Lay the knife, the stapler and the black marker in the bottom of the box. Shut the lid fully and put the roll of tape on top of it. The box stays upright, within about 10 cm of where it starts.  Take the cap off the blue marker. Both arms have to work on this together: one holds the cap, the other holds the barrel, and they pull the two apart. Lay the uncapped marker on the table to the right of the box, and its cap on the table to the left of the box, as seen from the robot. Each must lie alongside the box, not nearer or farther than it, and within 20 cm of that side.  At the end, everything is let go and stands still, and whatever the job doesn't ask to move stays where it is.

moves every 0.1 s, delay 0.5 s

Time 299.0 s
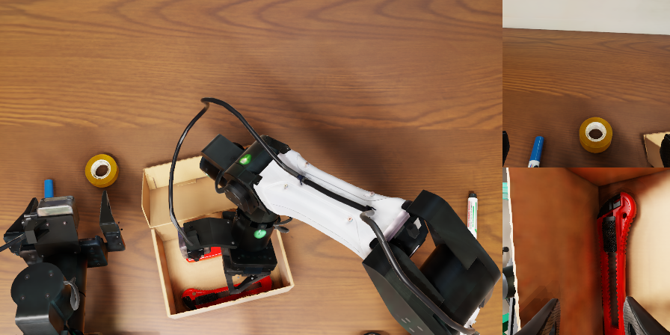C571 R500708275472581448479548585038 L444689304486528595599505513093

R575494516510544494500
R576498515509544493500
R578506513507544492504
R578511510505543491500
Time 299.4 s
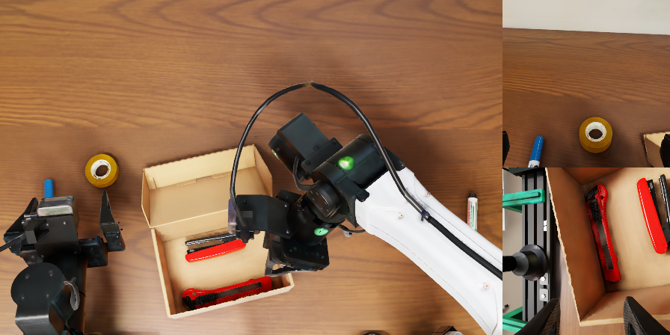C571 R517692280456585470502534594038 L444689304486528595599505513093

R577518508504542490500
R576522507503541489500
R575526508503541489500
R575527508502541488500
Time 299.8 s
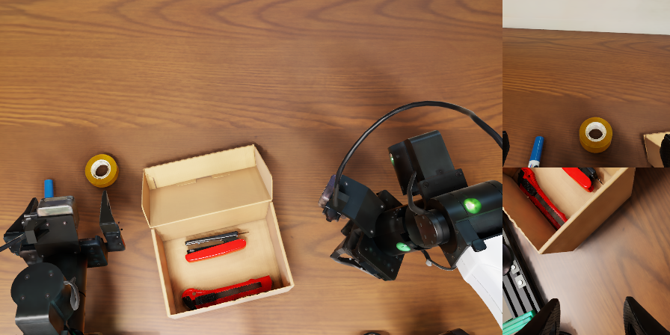C571 R541691286452587503549524584038 L444689304486528595599505513093

R574527505500540488500
R574528503498542489500
R563524501497537491500
R552521497495533493500
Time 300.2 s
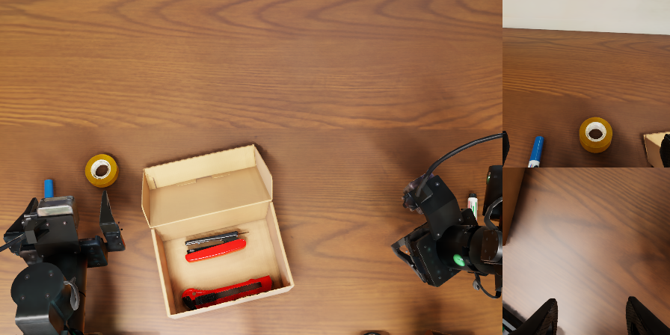C571 R567698290466590527585518550041 L444689304486528595599505513093

R532511496496522495500
R519503496497513496500
R511499497499507497500
R509497498500505496500
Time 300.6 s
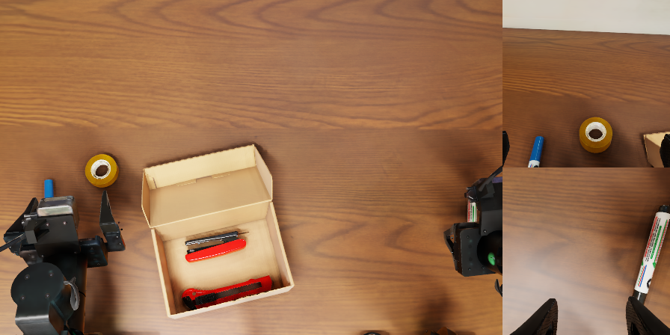C571 R591708295490591541599507509041 L444689304486528595599505513093

R508497499500504496500
R507497499500504496500
R506497500500503497500
R504497500500502498500
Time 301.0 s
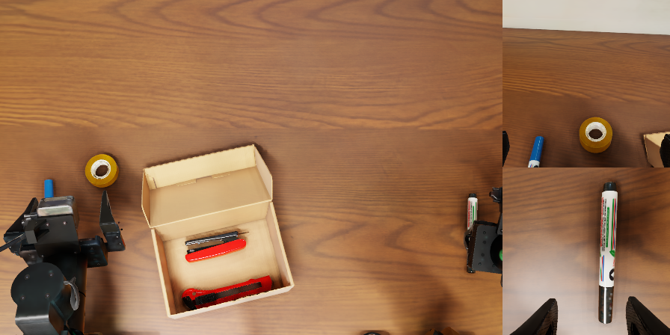C571 R599713295499592538599505490041 L444689304486528595599505513093

R502497500
R502497501
R501498501
R500498501
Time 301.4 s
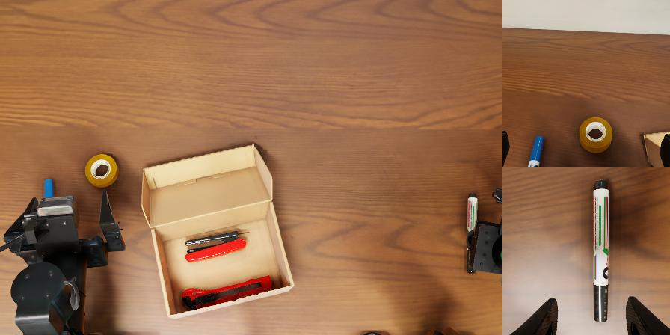C571 R601713295501593538599504488041 L444689304486528595599505513093

R500498501
R500498501
R500498501
R500498501
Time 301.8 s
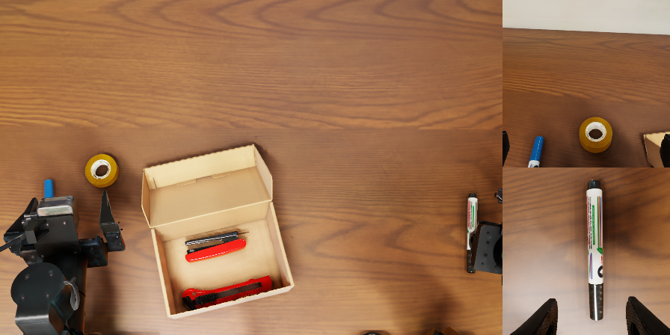C571 R601712294504593537599502486041 L444689304486528595599505513093

R501498501
R500499501
R500498502
R501498501
R503511507
R505523513501498500500
R504539515
R497552510496498503500
R491548503494499504500
R490537497494500504500
R492523494496500503500
R492515493497500502500
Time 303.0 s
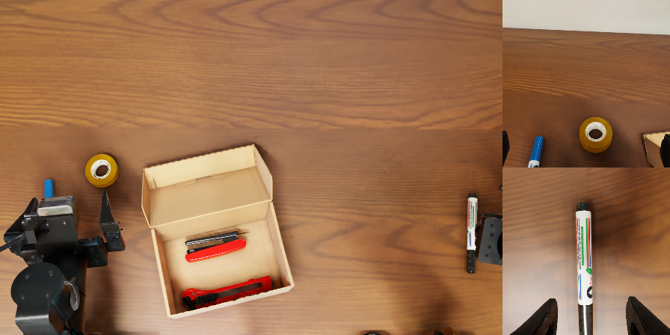C571 R605714299507591541599499486041 L444689304486528595599505513093

R492512492497500502495
R492511492497500502495
R492511492497500502490
R492511492497500502490
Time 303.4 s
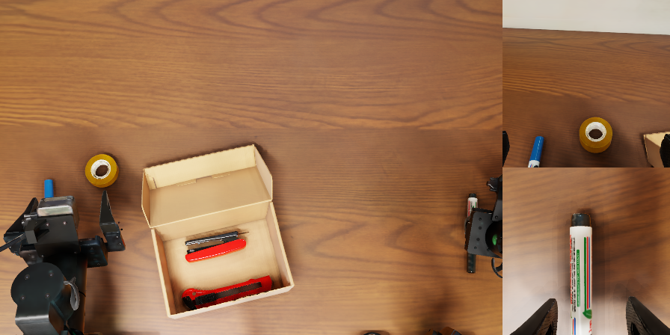C571 R606725304505591540599500487041 L444689304486528595599505513093

R494509494497500501490
R497505497498500501490
R499502498499500500490
R500501499500500500490
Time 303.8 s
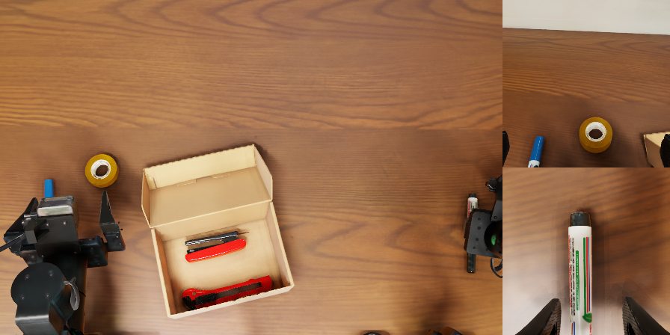C571 R606726304505591540599501487037 L444689304486528595599505513093

R500500499500500500491
R500500500500500500493
R500500500500500500493
R500500500500500500495
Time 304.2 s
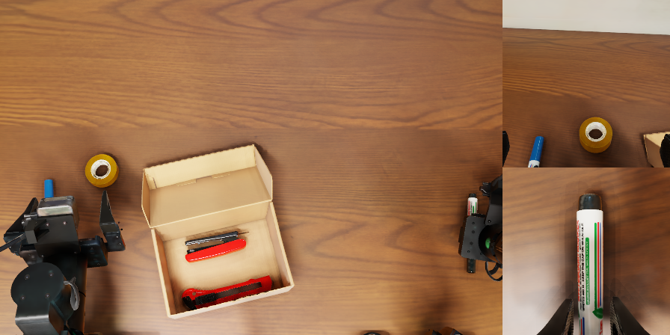C571 R604729302503593538599502487019 L444689304486528595599505513093

R500500500500500500505
hold
hold
hold
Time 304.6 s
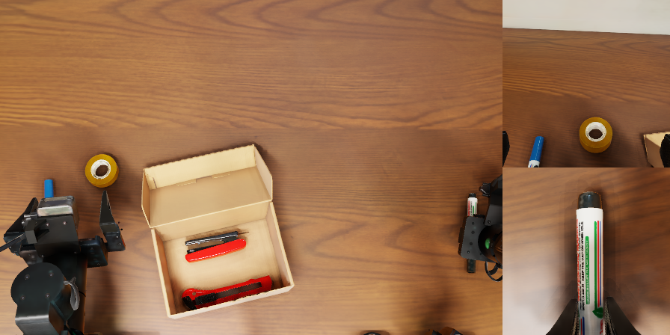C571 R604729302503593538599502487014 L444689304486528595599505513093

hold
R496484499
R493467499
R476451501502488499500
R466440509507477497500
R451443509508466497500
R440450507508460498500
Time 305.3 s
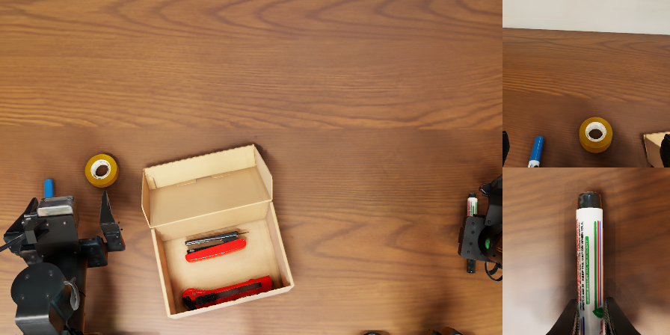C571 R604729301503593537599502487014 L444689304486528595599505513093

R433455505507458499500
R431455503507458501500
R429457502507459502500
R427459500506459503500
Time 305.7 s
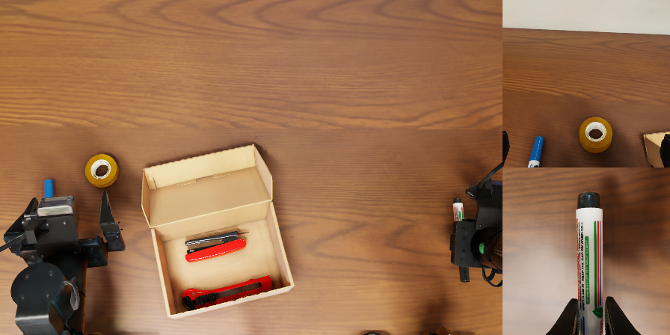C571 R592717296496595532600504500014 L444689304486528595599505513093

R424465497505460503500
R423469495504461503500
R422477492502462503500
R422481492501463503500
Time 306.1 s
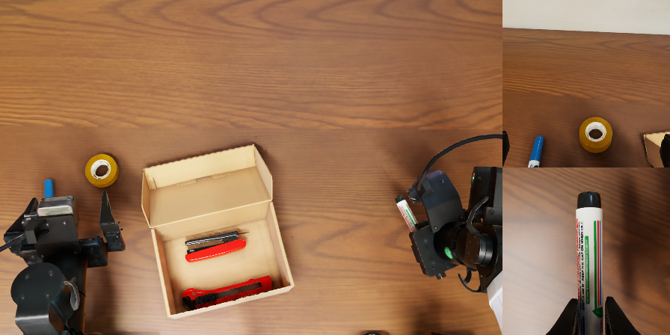C571 R573707294485595529592503540014 L444689304486528595599505513093

R421485492501463503500
R419486493502461504500
R418488491502459505500
R417488491501458506500
